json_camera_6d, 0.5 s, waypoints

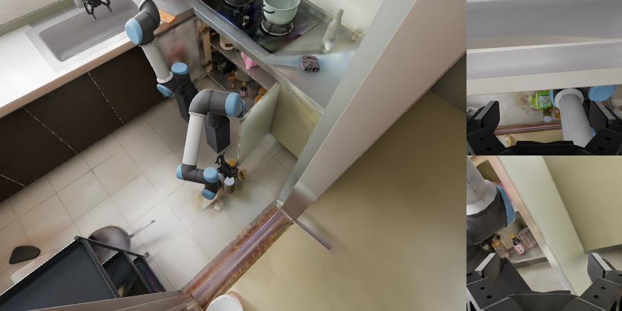R -13 15 1539, 43 -68 59, 76 63 18, 85. L -783 -849 1532, 34 67 66, 77 -60 22, 85. Camera 1486, 0 -45 -89
{"right": {"position": [-0.013, 0.015, 1.539], "rotation": [0.493, -0.373, -0.786, 0.757, 0.628, 0.177], "gripper": 0.085}, "left": {"position": [-0.783, -0.849, 1.532], "rotation": [-0.541, -0.432, 0.721, 0.770, -0.598, 0.220], "gripper": 0.085}}

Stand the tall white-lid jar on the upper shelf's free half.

{"right": {"position": [-0.042, 0.021, 1.557], "rotation": [0.405, -0.257, -0.877, 0.758, 0.632, 0.165], "gripper": 0.085}, "left": {"position": [-0.783, -0.849, 1.532], "rotation": [-0.551, -0.431, 0.715, 0.764, -0.605, 0.223], "gripper": 0.085}}
